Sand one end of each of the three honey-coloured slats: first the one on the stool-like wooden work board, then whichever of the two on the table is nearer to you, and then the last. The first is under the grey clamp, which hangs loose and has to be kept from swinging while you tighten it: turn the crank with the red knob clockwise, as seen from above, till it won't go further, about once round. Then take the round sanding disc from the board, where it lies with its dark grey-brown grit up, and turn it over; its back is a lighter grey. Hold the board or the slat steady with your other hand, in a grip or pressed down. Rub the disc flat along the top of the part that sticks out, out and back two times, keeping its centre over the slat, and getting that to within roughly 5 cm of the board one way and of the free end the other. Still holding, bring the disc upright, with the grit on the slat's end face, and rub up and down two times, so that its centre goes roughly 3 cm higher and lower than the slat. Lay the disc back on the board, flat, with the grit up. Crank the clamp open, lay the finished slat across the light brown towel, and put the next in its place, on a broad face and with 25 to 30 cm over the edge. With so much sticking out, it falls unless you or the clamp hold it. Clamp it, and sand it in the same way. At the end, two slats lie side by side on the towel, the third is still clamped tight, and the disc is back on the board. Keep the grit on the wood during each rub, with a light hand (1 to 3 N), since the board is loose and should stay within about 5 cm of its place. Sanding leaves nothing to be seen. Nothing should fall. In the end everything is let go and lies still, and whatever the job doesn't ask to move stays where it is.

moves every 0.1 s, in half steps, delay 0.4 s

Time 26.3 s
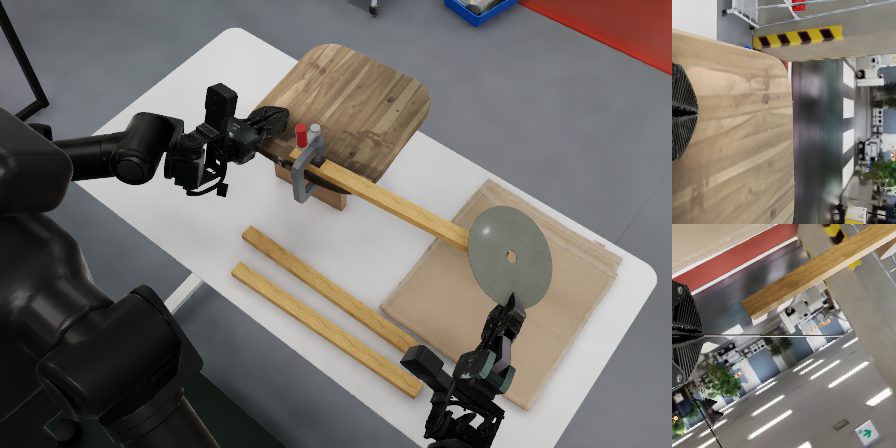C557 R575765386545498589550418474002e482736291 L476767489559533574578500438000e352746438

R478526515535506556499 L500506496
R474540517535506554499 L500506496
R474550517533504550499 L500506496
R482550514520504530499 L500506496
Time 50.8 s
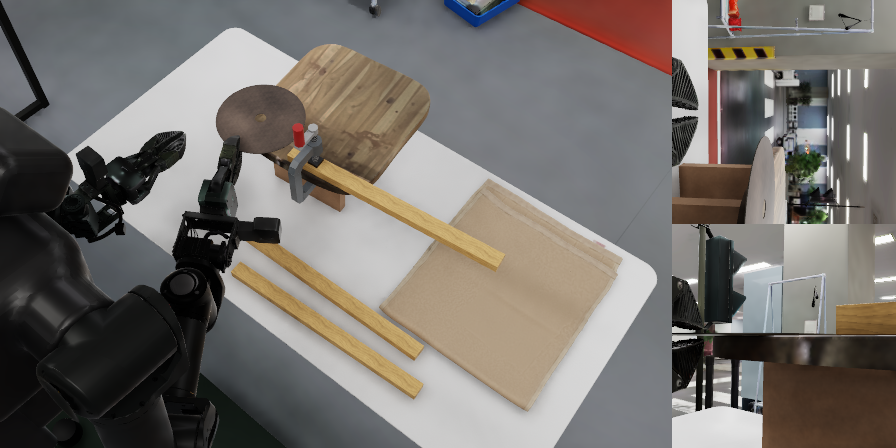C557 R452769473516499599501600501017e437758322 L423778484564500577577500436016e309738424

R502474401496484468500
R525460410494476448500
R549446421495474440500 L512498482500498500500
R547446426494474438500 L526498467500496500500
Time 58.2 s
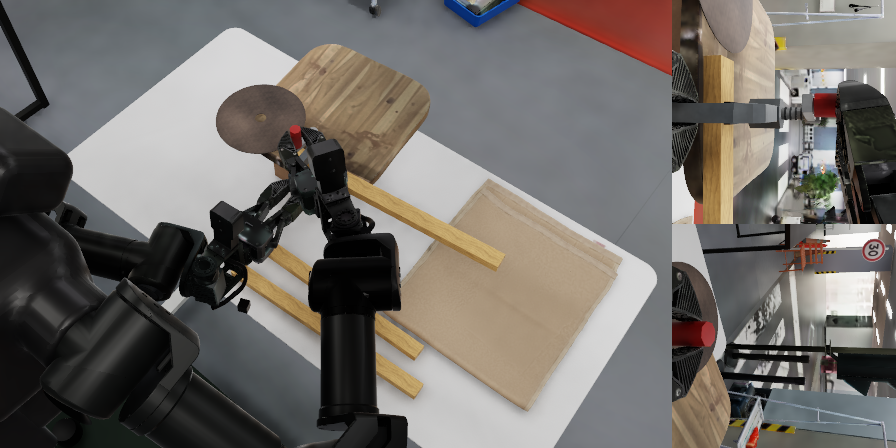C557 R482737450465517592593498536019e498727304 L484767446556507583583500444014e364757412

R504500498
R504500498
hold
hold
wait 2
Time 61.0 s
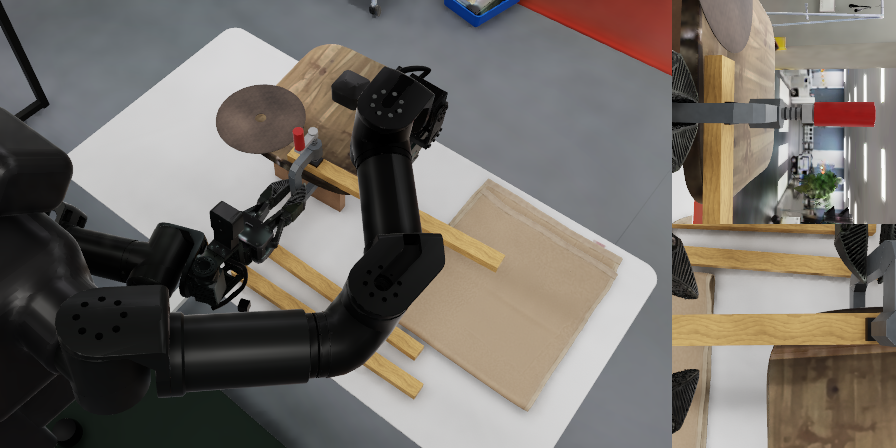C557 R525758433494599509556496583055e511695345 L484767446556507583583500444014e364757412

R496502502
R496502502
R496502502
R496502502
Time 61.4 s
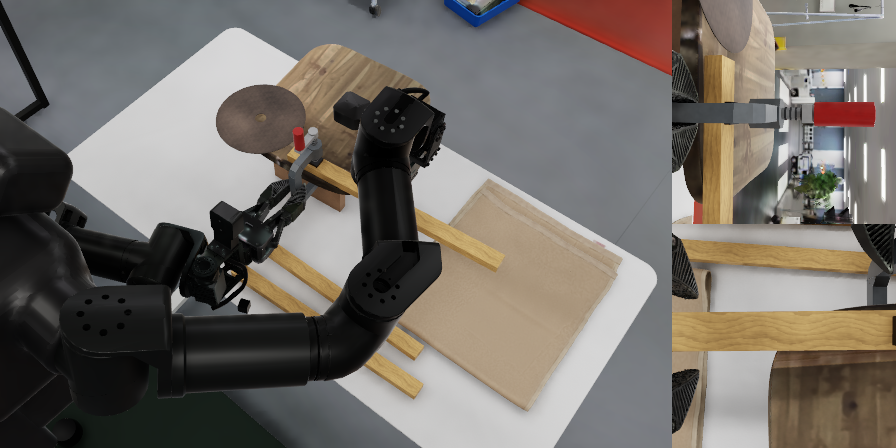C557 R525767432494600507556498583055e511699345 L484767446556507583583500444014e364757412

hold
hold
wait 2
R500500498500500500460
R498502496500500500460
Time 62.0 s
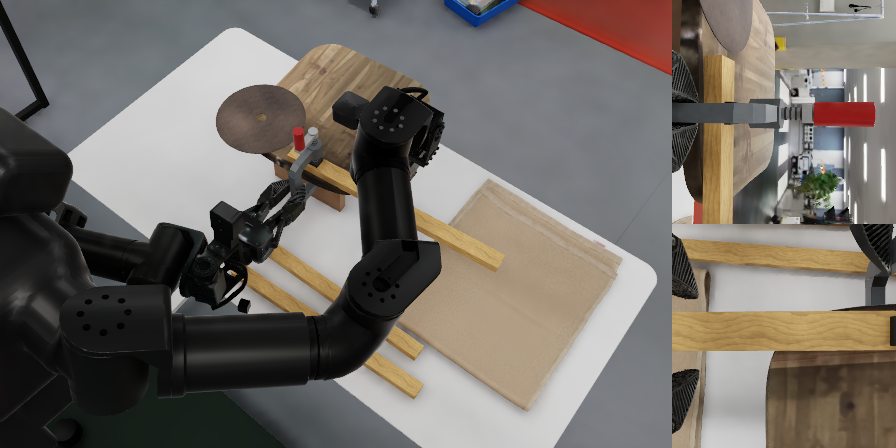C557 R525768432494600507556498583055e511699346 L484767446556507583583500444014e364757412

R498502498500500500460
R502500498500500500471
R501500496500500500472
R501500496500500500472
R505498495 L500492500
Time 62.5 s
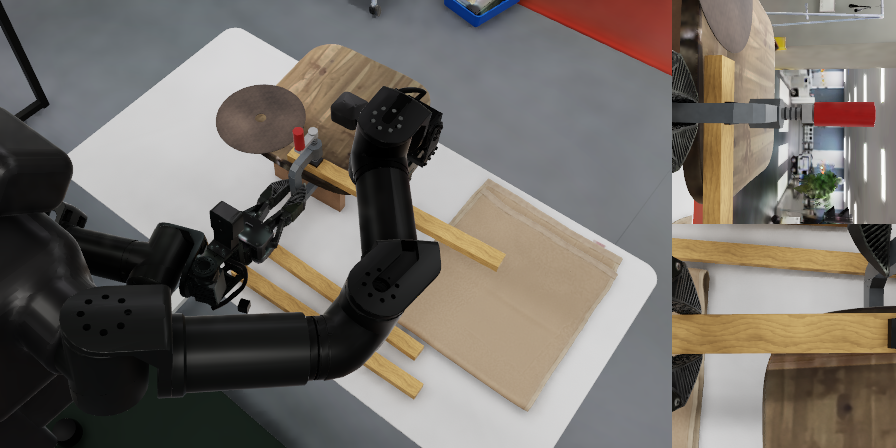C557 R524768433494600507555498583030e511699346 L484767446556507583583500444014e364757412

R507496495 L500482500
R524496483 L500484502
R539496473 L500490504
R562494460 L499494506
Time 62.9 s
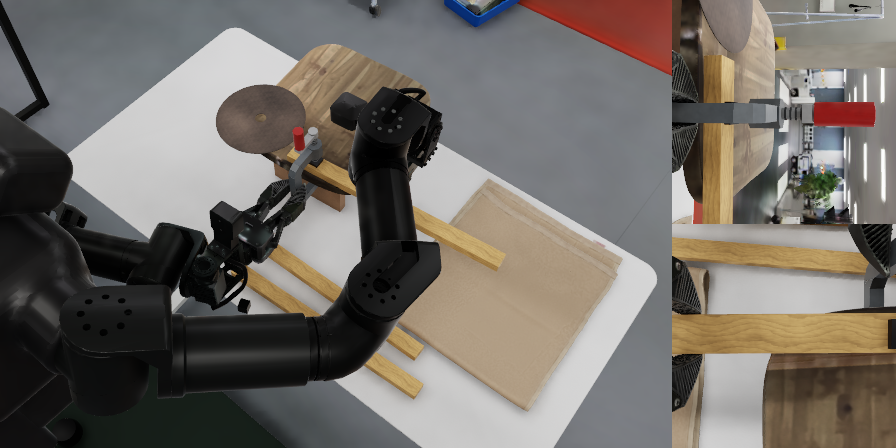C557 R524768432494600507555497584030e511699345 L484767446556507583583500444014e364757412

R573494455 L500494504
R586494445 L500494504
R592494442 L500496502
R599494437
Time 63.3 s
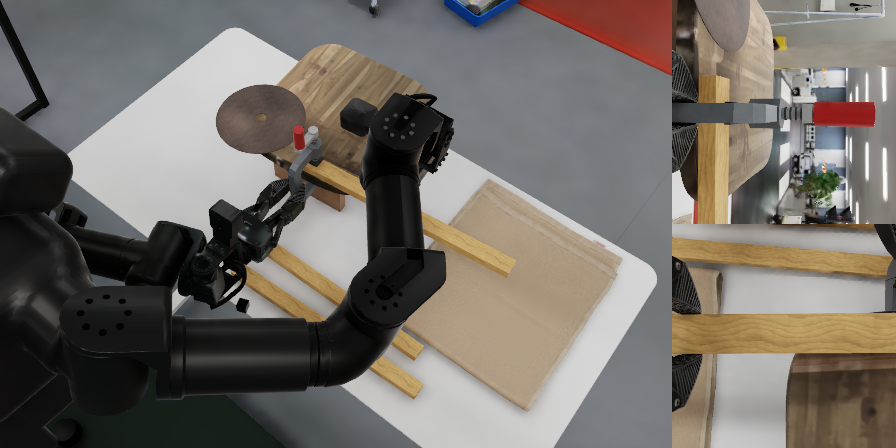C557 R530768428494600507554498584030e512698342 L484766445556507583583500444014e364757412

R605494434
R606492432
R606494432
R585526441505506495490
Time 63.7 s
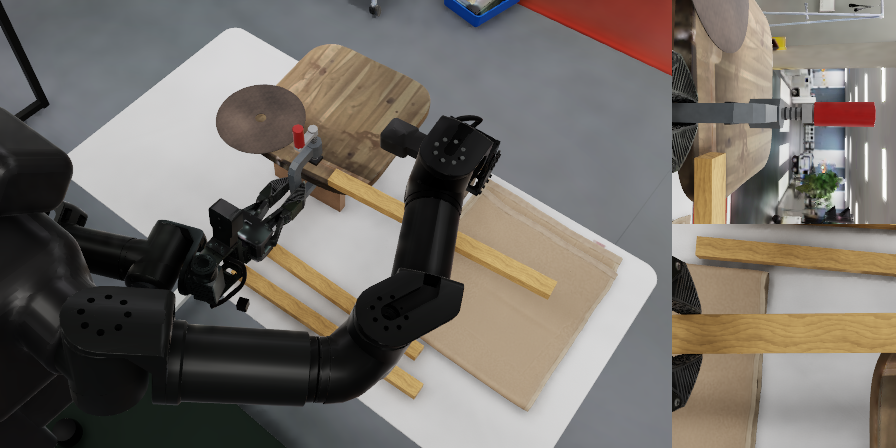C557 R546768417494600507554498584030e513697336 L484765446556507583583500444014e364757413

R562560450511508493490
R527598458515508490490
R506614467517510488490
R486622482513506492490
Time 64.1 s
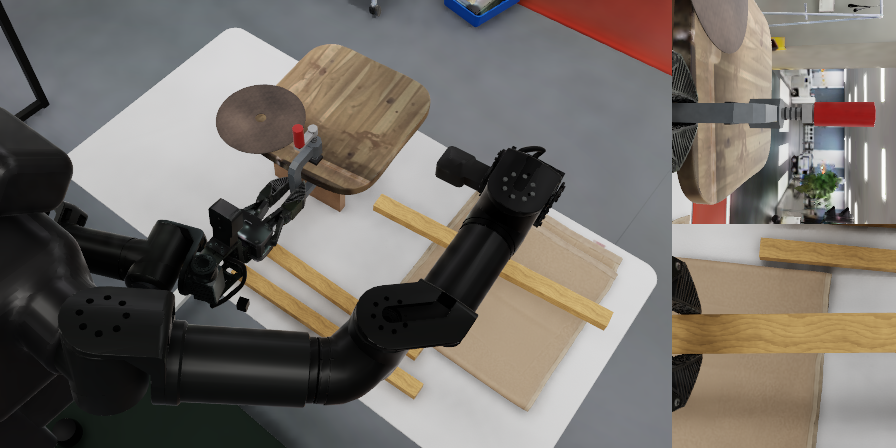C557 R567769404494600508555497584030e514696334 L484765446556507583583500444014e364757413

R483622490509504495490
R485614496
R482612502
R489582505
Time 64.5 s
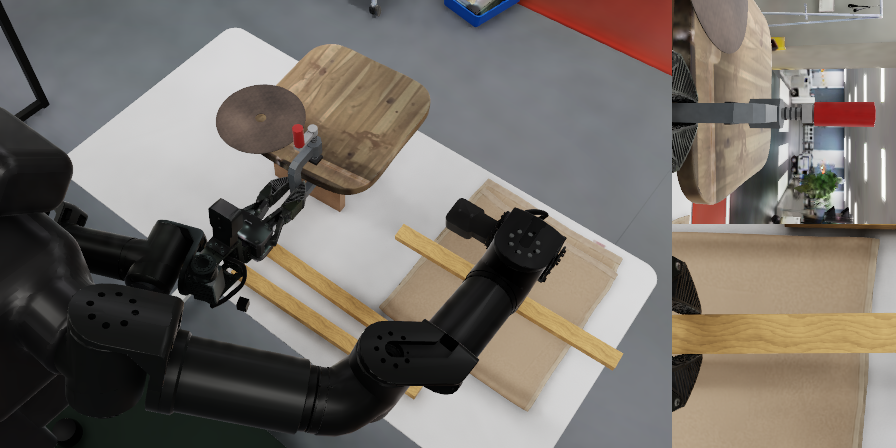C557 R573788397504598519559483579030e513702326 L484765446556507583583500444014e364757413

R494558499
R504524498
R500510498
R498506498
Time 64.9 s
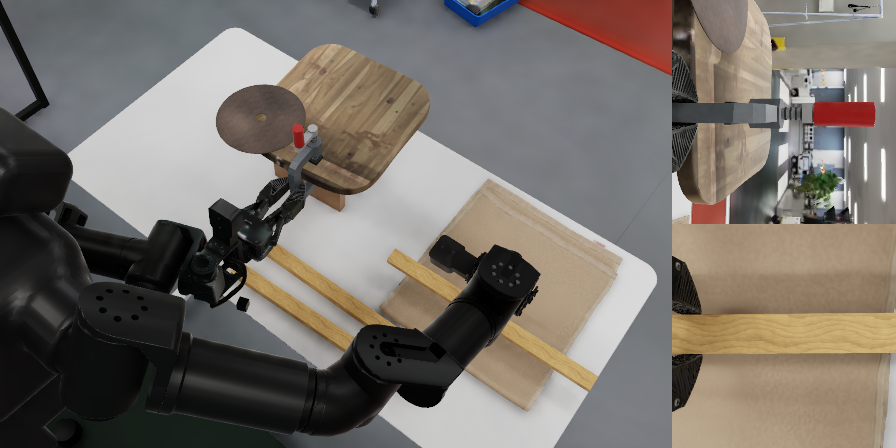C557 R570811397506597522559479578030e510711329 L484765446556507583583500444014e364757413

R498504498
R498504498
R498504498
R498504498
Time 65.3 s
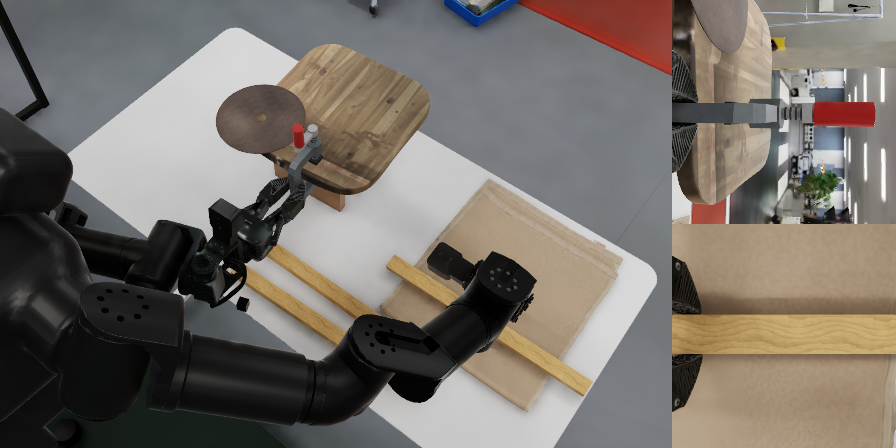C557 R570815397506597522560479577030e508714333 L484765446556507583583500444014e364757413

R498504498
R498504498
R498504498
R498504498
R498504498
R498504498
R498502498500500500521
R498502498500500500521
R498500498500500500519
R500498496498500500509
R502472498
R502448500
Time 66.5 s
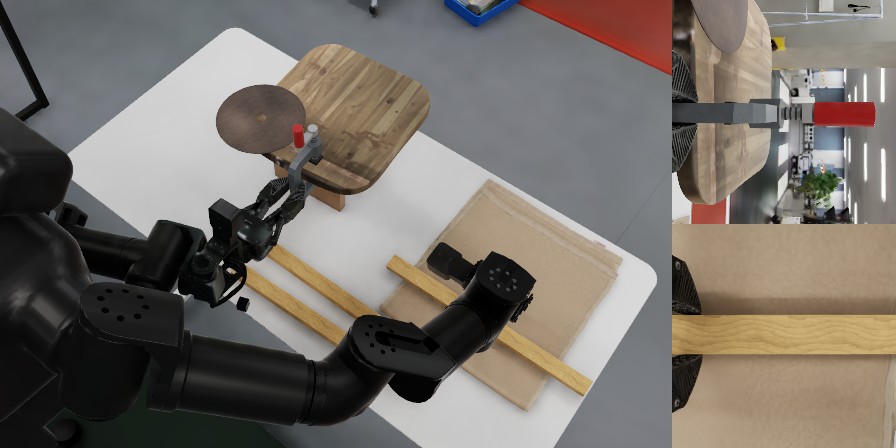C557 R570815397506597522560479577031e508714333 L484765446556507583583500444014e364757413

R478422501505498505500
R450408502507498511500
R411438495508496519500
R378476493511494527500
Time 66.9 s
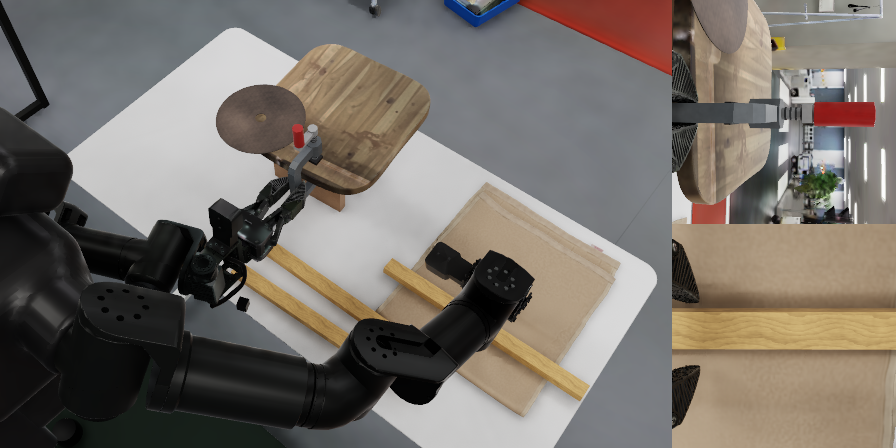C557 R570813396506598520560480578050e509712329 L484765446556507583583500444014e364757413

R365496483510494529500
R371496480510494529500
R371494482510494529500
R371496482510494529500
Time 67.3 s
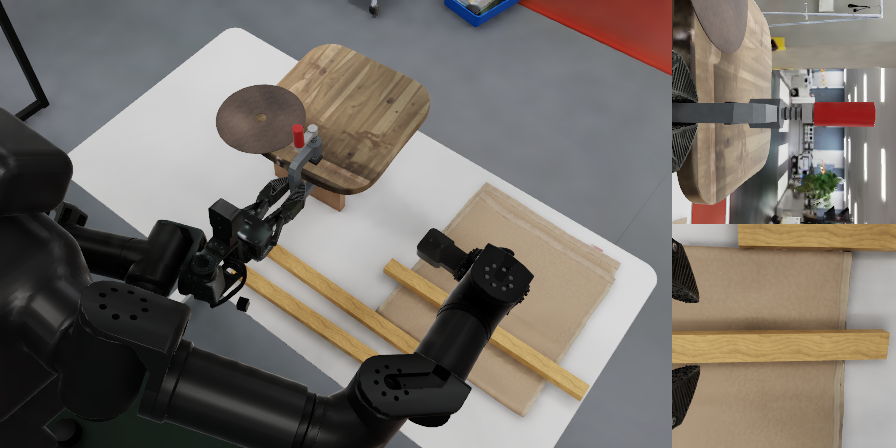C557 R556801395495597525561484577050e511706315 L484765446556507583583500444014e364757413

R371494482510494529500
R371496482507496527500
R377514499507496521500
R381530517504496518500
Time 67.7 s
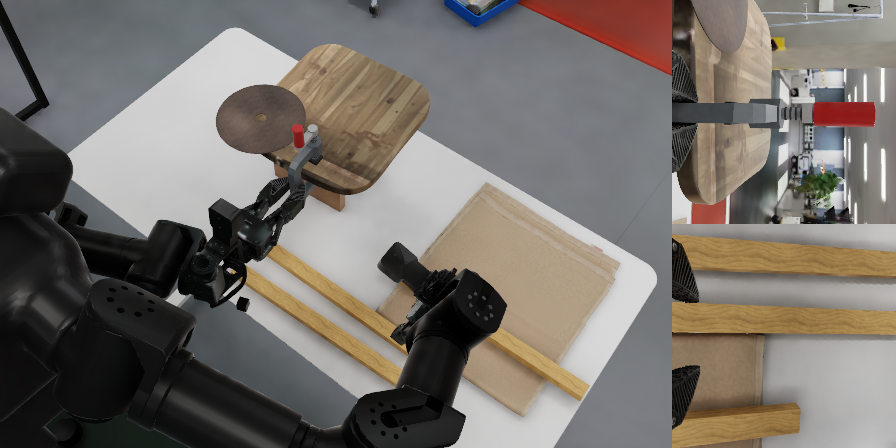C557 R529801390473591530561492579050e509704303 L484765446556507583583500444014e364757413

R411534527501498512500
R442530533e492538517
R476514521e493524509
R492498513
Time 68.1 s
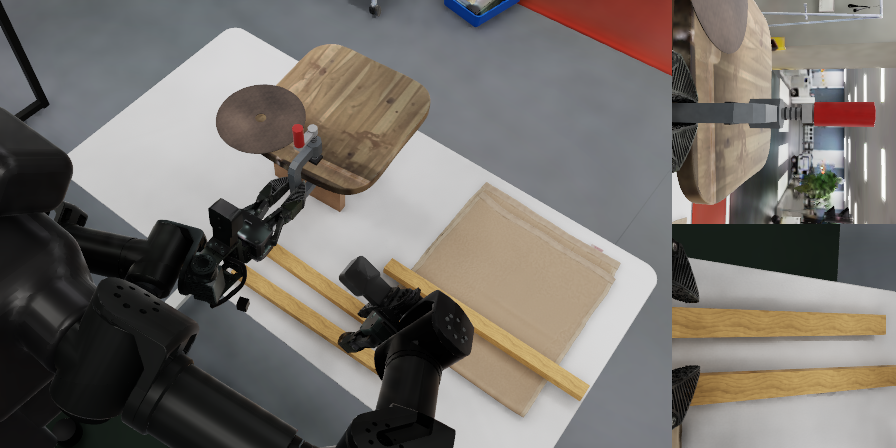C557 R504803389457584534560499580050e507704297 L484765446556507583583500444014e364757413

R505492507
R505494505
R505494505
R505494505
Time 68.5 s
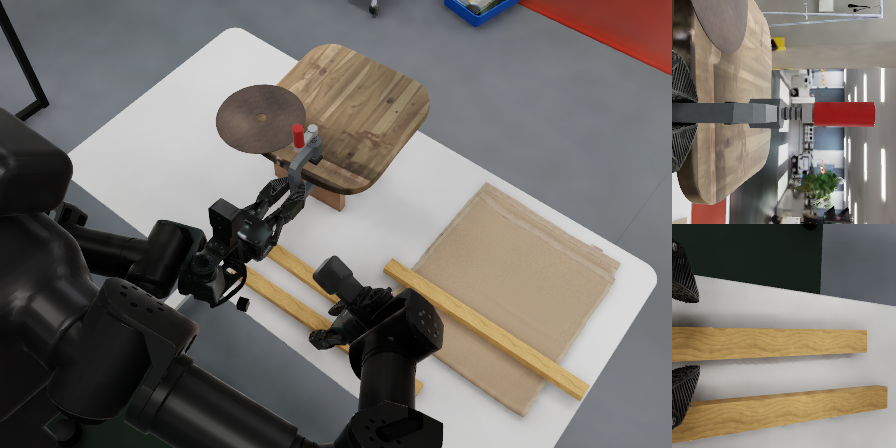C557 R493809392453582533559501581050e506709300 L484765446556507583583500444014e364757413

R502494504
R502496504
R502498502
hold
hold
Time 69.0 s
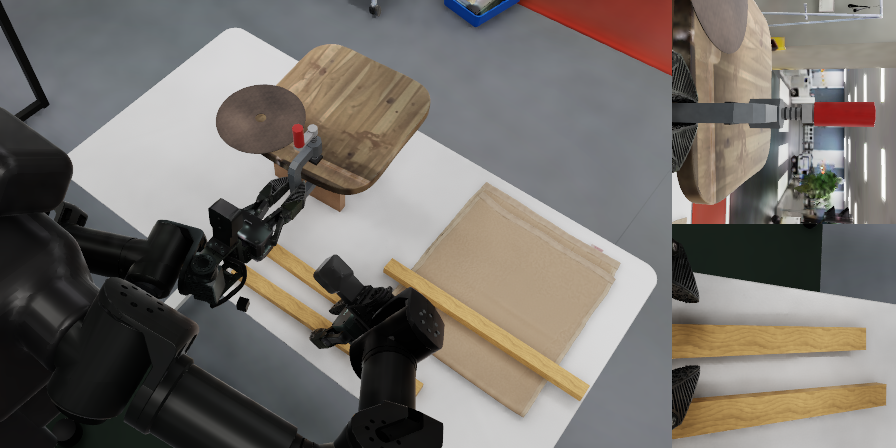C557 R493808393453582534559501581050e506709300 L484765446556507583583500444014e364757413

hold
R493508511
R487516522
R484528518
R491538505
R496542497
R494540497
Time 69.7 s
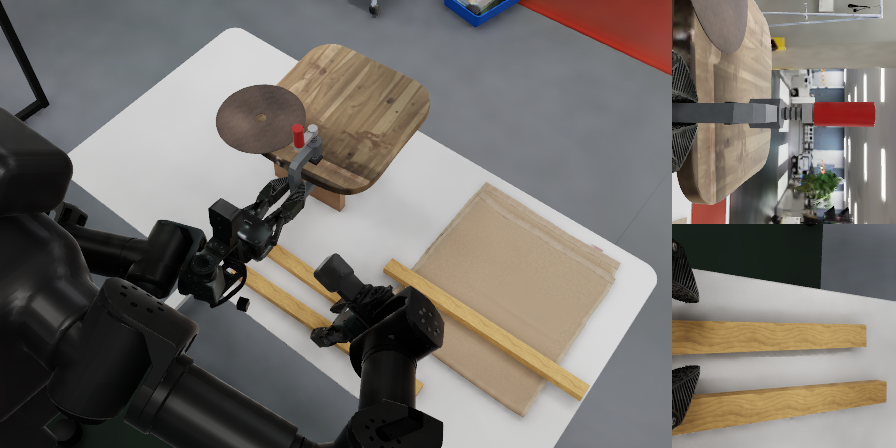C557 R493809394454582534559500580050e506710301 L484765446556507583583500444014e364757413

R494526497
R494512497
R496504499
R494504499
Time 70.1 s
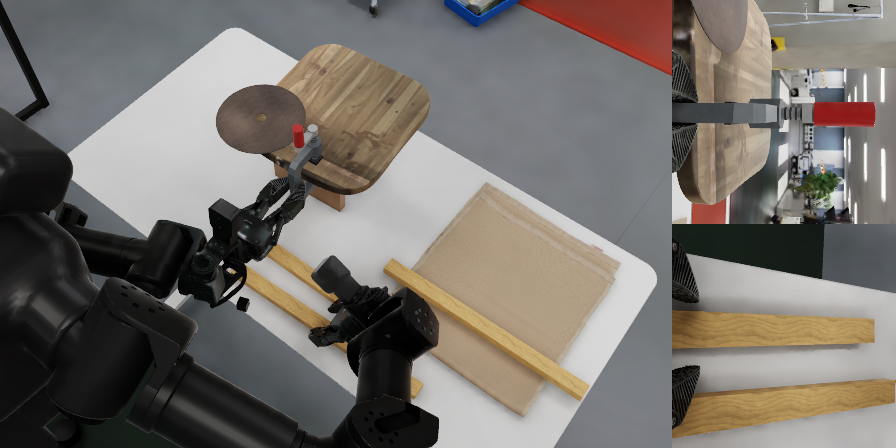C557 R493815396454582534559500580050e506714304 L484765446556507583583500444014e364757413

R494504499
R494504499
R496502499
hold
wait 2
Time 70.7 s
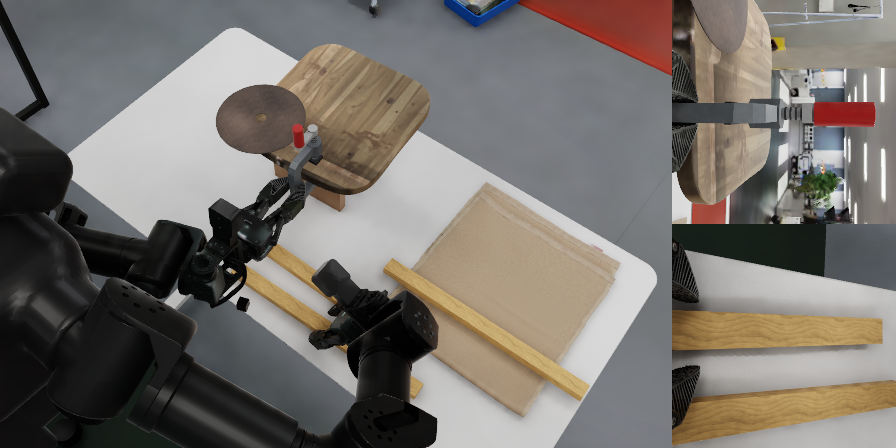C557 R492817396454582534559500580050e505715304 L484765446556507583583500444014e364757413

R498502500500500500460
R498500500500500500460
R500500500500500500460
R500500500500500500472
R500500500500500500472
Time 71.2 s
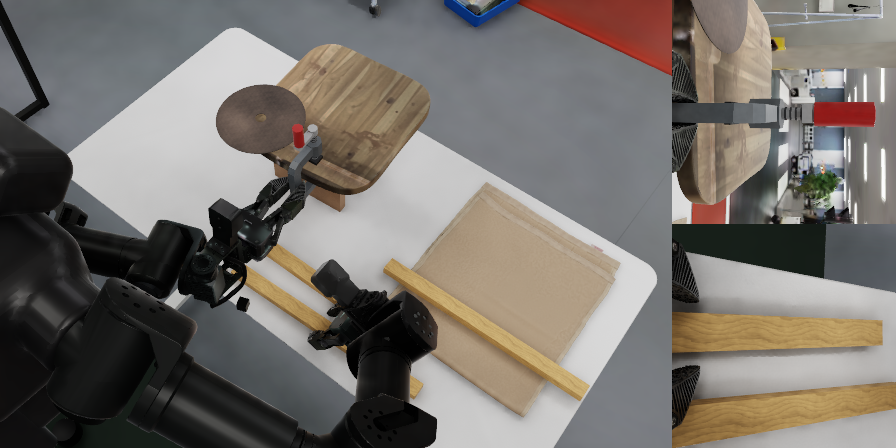C557 R492817396454582534559500580046e505715304 L484765446556507583583500444014e364757413

R500500500500500500472
R504476498
R507454495
R536424485
